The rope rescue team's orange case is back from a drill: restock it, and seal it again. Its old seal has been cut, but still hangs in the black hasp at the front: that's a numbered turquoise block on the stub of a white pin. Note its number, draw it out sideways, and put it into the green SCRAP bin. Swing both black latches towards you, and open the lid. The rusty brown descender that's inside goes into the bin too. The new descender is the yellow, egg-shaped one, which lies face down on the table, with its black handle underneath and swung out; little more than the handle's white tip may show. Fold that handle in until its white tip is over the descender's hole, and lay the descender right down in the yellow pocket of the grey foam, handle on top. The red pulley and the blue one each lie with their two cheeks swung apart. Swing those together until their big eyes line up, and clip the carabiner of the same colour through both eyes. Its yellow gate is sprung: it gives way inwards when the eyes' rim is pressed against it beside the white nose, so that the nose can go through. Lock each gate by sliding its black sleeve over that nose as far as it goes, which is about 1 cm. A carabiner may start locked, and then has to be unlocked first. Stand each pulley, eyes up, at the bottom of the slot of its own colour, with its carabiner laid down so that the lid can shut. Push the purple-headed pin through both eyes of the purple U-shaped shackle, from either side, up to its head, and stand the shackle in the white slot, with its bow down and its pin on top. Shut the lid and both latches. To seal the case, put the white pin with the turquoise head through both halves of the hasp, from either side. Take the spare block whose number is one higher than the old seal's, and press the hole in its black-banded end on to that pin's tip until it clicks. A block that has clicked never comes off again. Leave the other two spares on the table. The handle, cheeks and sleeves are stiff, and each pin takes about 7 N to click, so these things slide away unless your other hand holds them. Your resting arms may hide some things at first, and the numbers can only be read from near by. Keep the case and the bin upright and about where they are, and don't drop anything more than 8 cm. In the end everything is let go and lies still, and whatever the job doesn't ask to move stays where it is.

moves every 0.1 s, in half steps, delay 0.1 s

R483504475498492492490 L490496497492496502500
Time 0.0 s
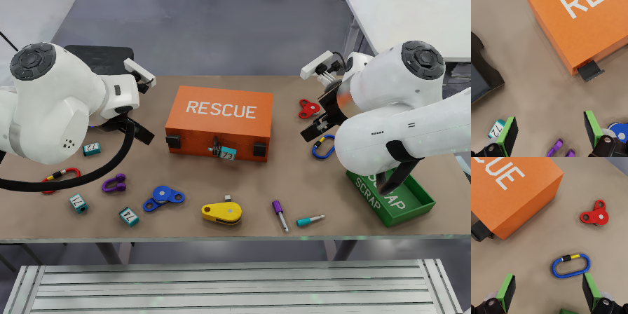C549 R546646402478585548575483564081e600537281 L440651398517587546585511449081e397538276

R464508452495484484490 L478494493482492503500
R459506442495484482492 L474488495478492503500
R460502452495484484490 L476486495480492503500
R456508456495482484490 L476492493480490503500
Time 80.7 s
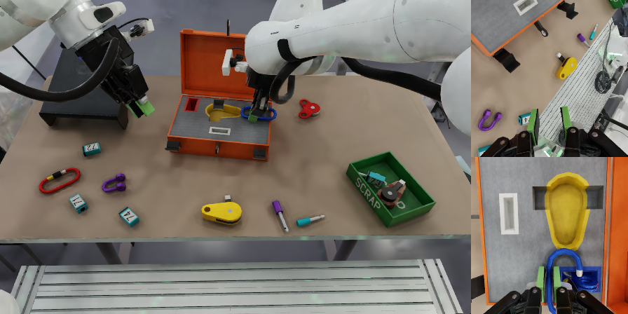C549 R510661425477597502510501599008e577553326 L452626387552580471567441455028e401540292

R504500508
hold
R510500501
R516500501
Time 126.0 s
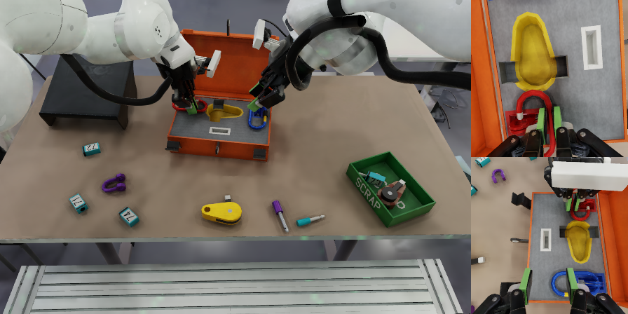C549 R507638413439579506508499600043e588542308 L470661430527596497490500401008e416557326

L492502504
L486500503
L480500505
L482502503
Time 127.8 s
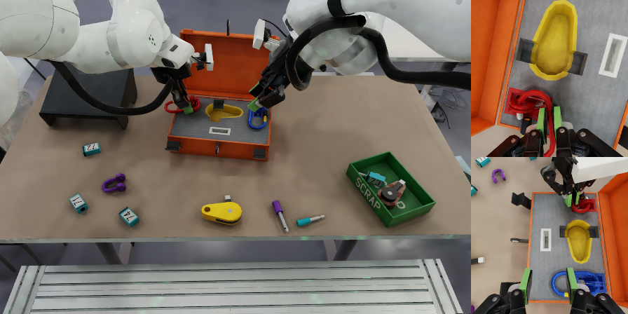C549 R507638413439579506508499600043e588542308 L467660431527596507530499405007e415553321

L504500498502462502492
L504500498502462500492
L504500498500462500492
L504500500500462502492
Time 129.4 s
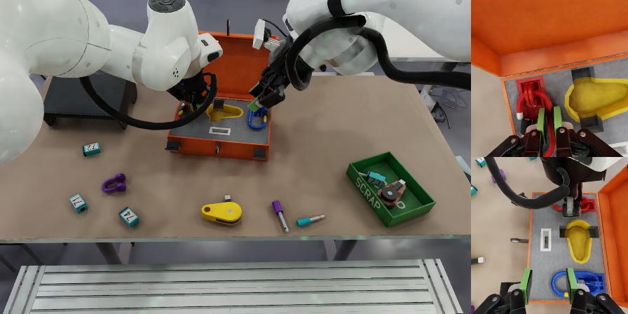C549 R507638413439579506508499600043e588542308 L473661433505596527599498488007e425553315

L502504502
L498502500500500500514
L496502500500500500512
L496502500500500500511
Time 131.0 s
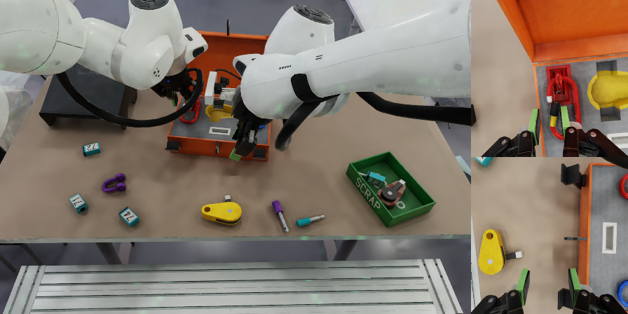C549 R498652383470595503506499600050e587540300 L463655431504595532599500489025e420549310

R481526443497500478507
R479528445499498478500
R481528447499498476500
R479524449499500478500
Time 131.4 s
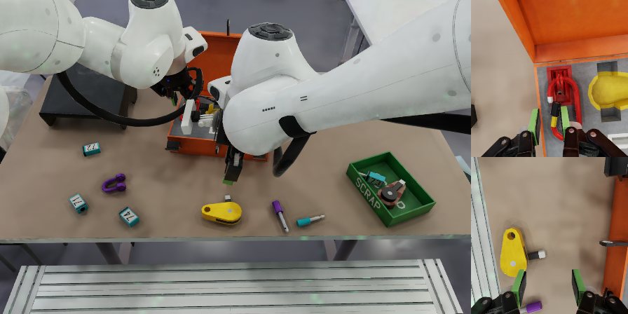C549 R494657370487599501505500600057e584540300 L463655431504595531599500489025e420549310

R485514473499500486500
R491512480498500492500
R493512478498500494500
R487514471500500494500
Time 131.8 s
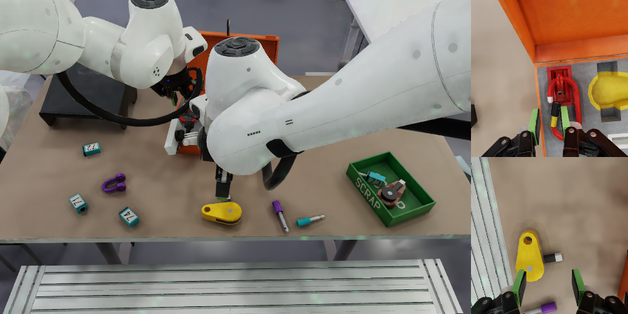C549 R492660364494600500505500600057e581541300 L463655431503595531599500489025e420549310

R489512477500500494500
R495510486
R493506490498500496500
R491506489
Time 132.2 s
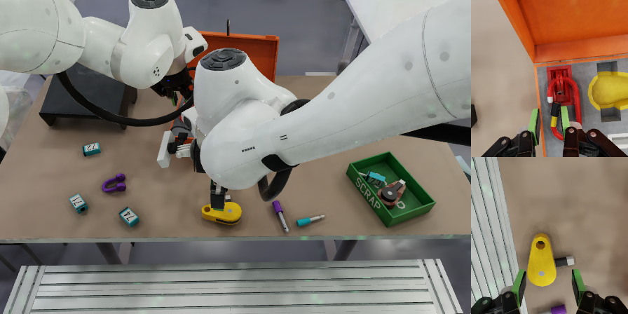C549 R490662359498600500505500600057e579542300 L463655431503595531599500489025e420549310

R493508490
R493508488500500498500
R495506490
R494504494
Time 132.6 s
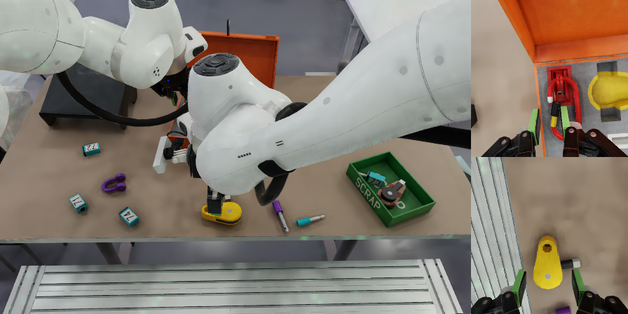C549 R489663357499600500504500600057e579542300 L463655431503595531599500489025e420549310

hold
hold
hold
hold
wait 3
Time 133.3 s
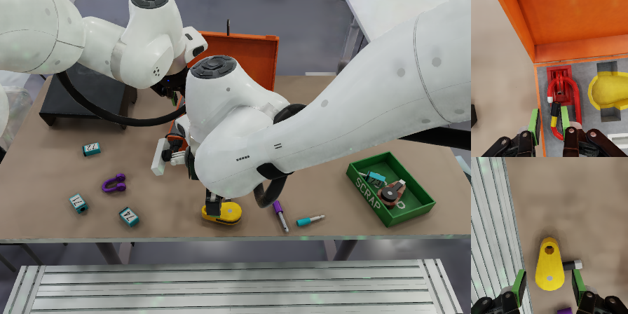C549 R489663357499600500505500600057e577542301 L463655431503595531599500489025e420549310

hold
R500522502500500498500 L500512498
R500542502 L500522498
R498552502 L502530500
R498542500 L504530504500498500500
R502522500 L504518502
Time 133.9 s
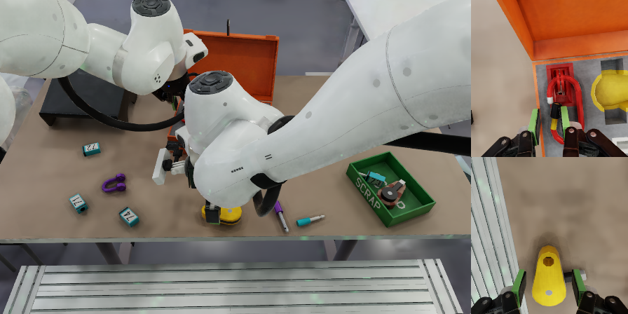C549 R489672357500600500505500600057e574544303 L463660431503595531599500490025e421549311

R502514500 L500508502
R502506500 L502498504500500498475
L500500502500500498475
R500500500502500500460 L500502502500500498479
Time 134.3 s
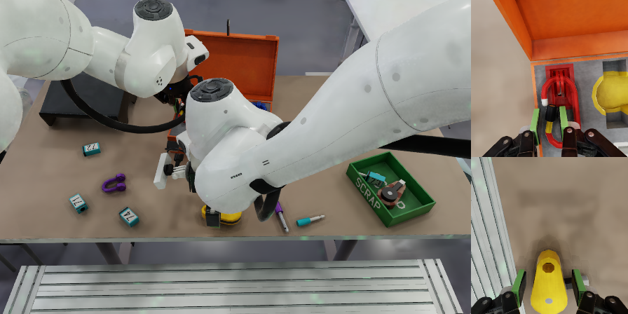C549 R489674357500600500505500600057e573545303 L463661431503595531600500491014e421550312

R500500500502500500460 L502502500500502500486
R502500500500500500460 L502502506500502500486
R502498498500500500460 L503502514500500500486
R500498500500500500460 L503502520
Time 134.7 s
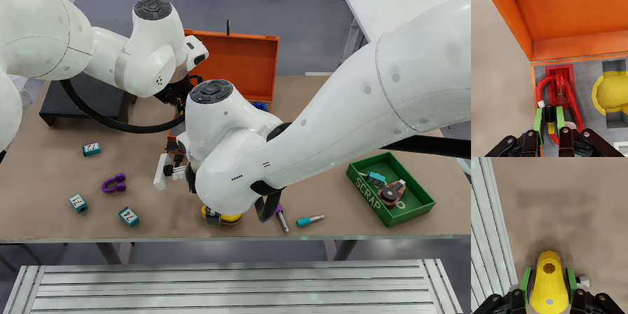C549 R489674357500600500505500600042e573545303 L463661431503595531599500490014e422550312

R500498500500498500460 L503502524
R500498500500498500460 L501502518
L499502510
L500502506
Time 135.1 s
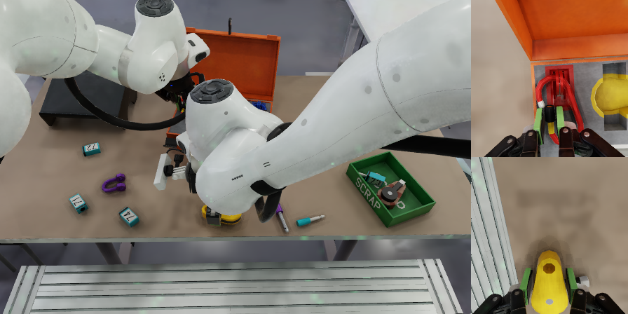C549 R489674357500600500504500600042e573545303 L463661433503595531599500490014e422551313

L500500506
L500502506500500500514
L500502508500500500511
L500502506500500500511
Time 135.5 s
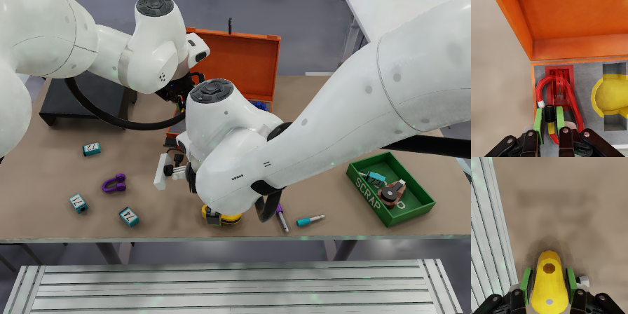C549 R489674357500600500504500600042e573545303 L463661434503595531600500490021e422551314

hold
L500488494
L498480496
L498478496
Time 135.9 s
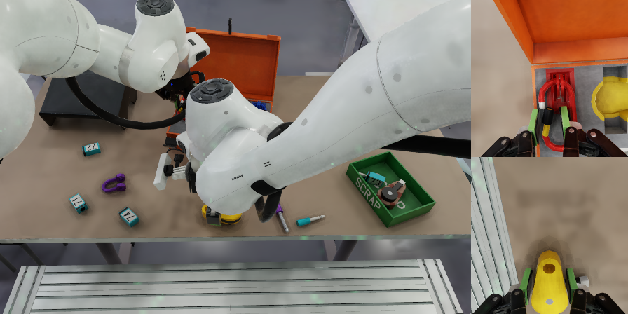C549 R489674357500600500504500600042e573545303 L463659435503595531599500490025e422551314

L498484498
L500486500
L500484500
L498482500
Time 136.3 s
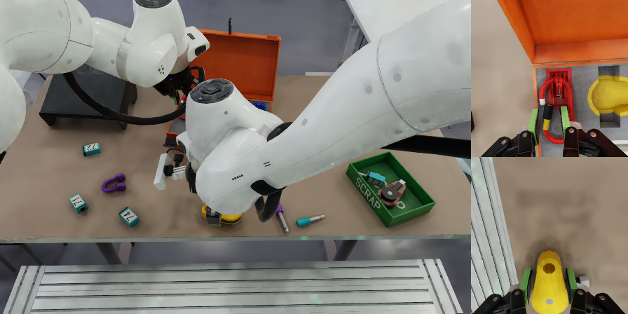C549 R489674357500600500504500600042e573545303 L464656434504595531599500490025e421550313

L496490500
L498496500
hold
hold
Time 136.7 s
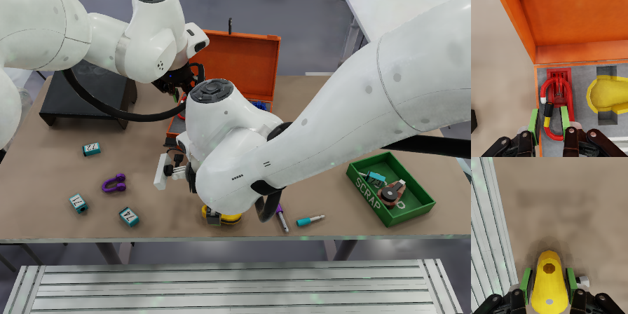C549 R489674357500600500504500600042e573545303 L464655434503595531599500490025e421550312

hold
hold
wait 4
L494512500
L490522501
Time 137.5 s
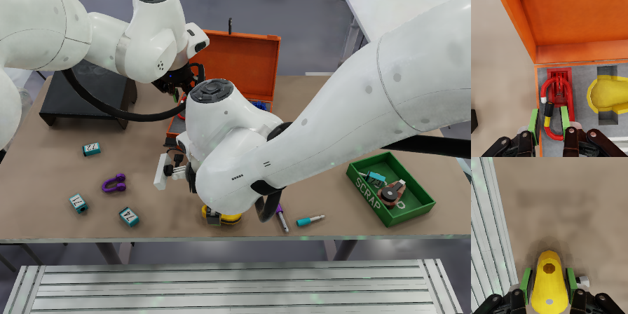C549 R489674357500600500504500600042e573545303 L463655434503595531599500490025e421550312

L488530501
L490530501
L496518500
L498508500
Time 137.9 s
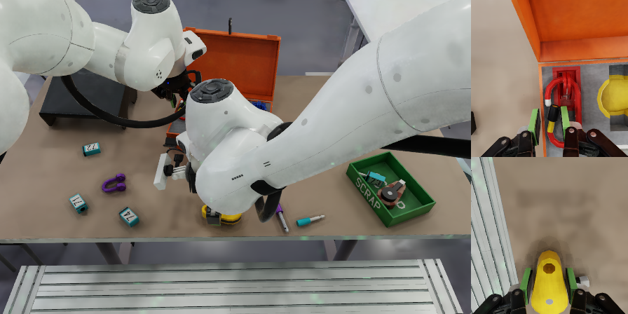C549 R489674357500600500504500600042e573545303 L461660435503595531600500490025e422551314

L498504500500500500475
L498504500500500500475
L498506500500500500478
L496506498500500500483
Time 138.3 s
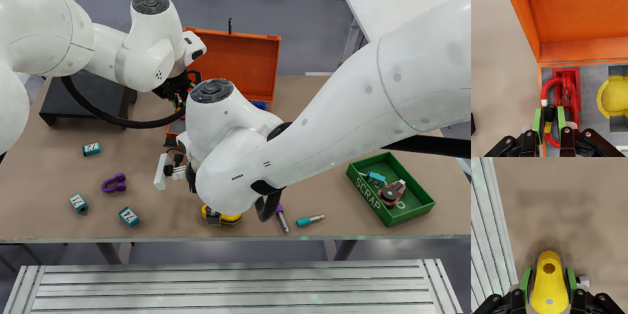C549 R489674357500600500504500600042e573545303 L461660435503595531600500490016e422551314

L498506504500500500484
L497506510500500500484
L499506516
L499506520
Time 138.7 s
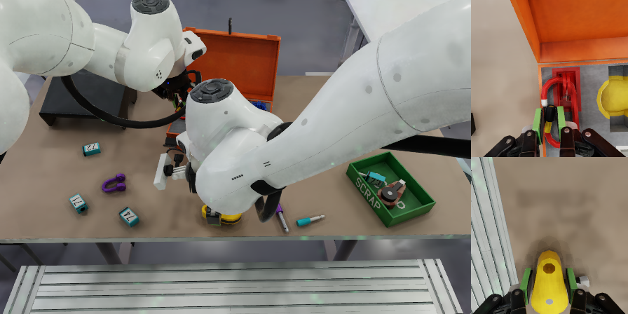C549 R489674357500600500504500600042e573545303 L461660435503595530599500490016e422551314

L499506518
L499506512
L500506508
L500506508
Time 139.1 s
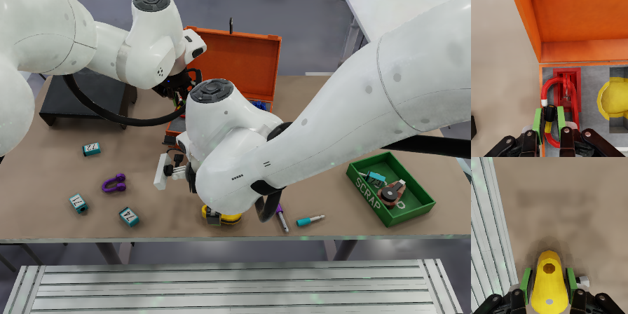C549 R489674357500600500504500600042e573545303 L461660436503595531599500490016e422552315

L500506508500500498514
L500506508500500498509
L500506508502500500509
L504502502
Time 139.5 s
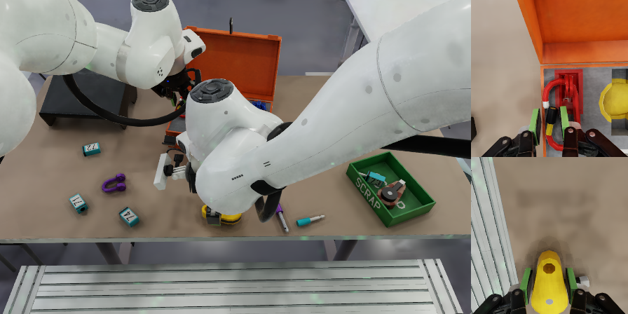C549 R489674357500600500504500600042e573545303 L461661438503595531600500490025e422552315

L504472498
L502448498
L498460498
L494490498
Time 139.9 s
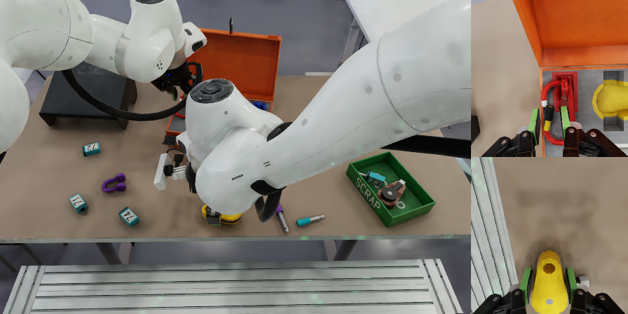C549 R489674357500600500504500600042e573545303 L461653437503595531599500490025e421551314

L498510500
L500504502
hold
hold
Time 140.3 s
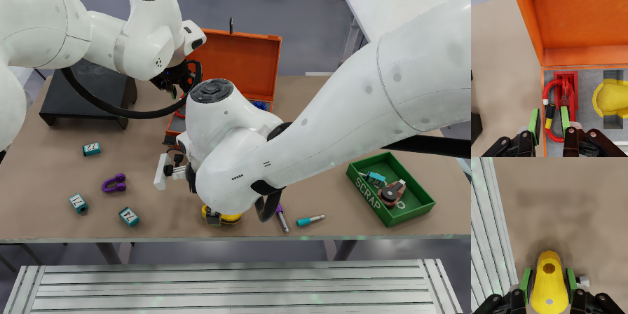C549 R489674357500600500504500600042e573545303 L461655437503595531599500490025e421551314

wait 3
L496512498
L492524498500502500500
L492532498500504500500
L492532500500506498500
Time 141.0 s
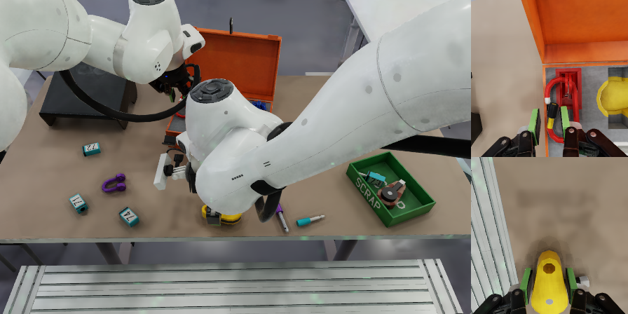C549 R489674357500600500504500600042e573545303 L460658437503595531599501489025e421551314

L498518500
L498510502
L498508500498500500475
L498506500498500500475
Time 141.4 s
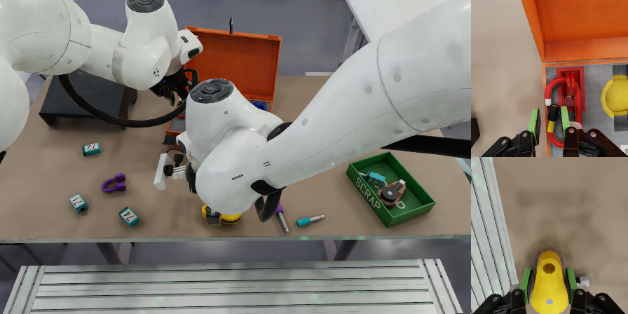C549 R489674357500600500504500600042e573545303 L460660437504595531599500487022e421551315

L496508500498500502479
L494508502500500502484
L496508508500500502484
L495508514500498500484
L497508520
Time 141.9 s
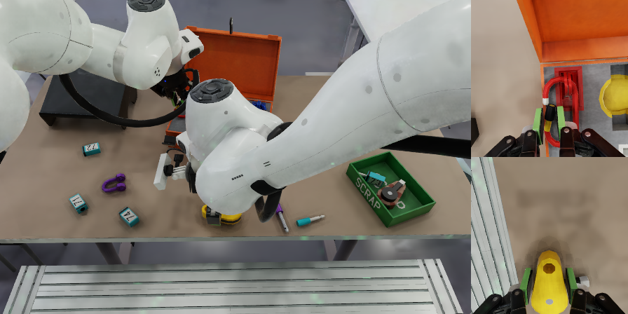C549 R489674357500600500504500600042e573545303 L460660436504595531599500487016e421552315

L497508524
L497508520
L499510512
L499508510
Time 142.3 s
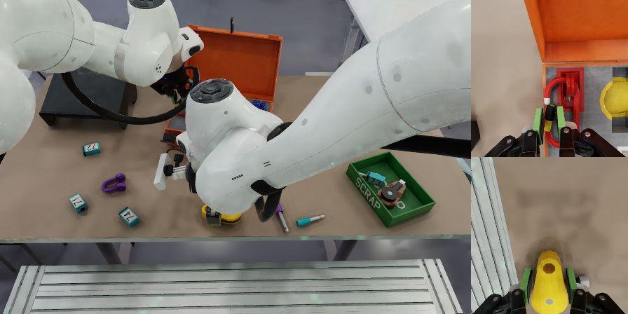C549 R489674357500600500504500600042e573545303 L460660438504595530599500488015e422552316

L499508510
L499508510500500500514
L499510510500500500510
L499508510502500500510
